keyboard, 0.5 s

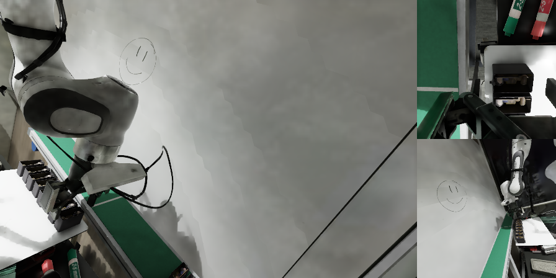R -176 409 366, -2 100 -2, -46 -2 -89, 77. Camera 511, 12 23 97, 89 -45 0

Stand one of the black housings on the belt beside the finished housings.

> a1 f13 s1 x11
